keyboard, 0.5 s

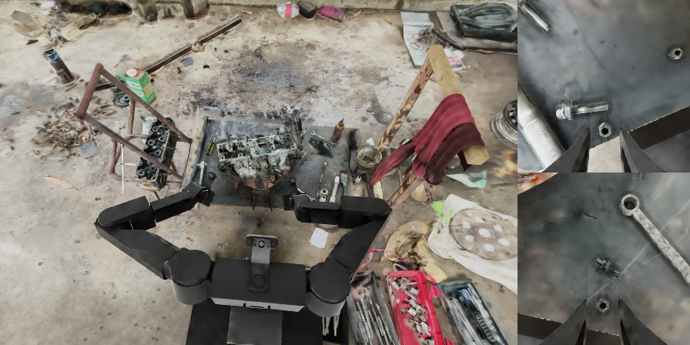R 166 1180 592, -7 89 45, 99 0 15, 26. L -214 1180 608, 17 94 30, 87 0 -49, 26. Camera 1205, 1 84 54, 100 -1 0

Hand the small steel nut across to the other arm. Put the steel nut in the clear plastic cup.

R> f8 w2 L> d1 f8 w2 x1
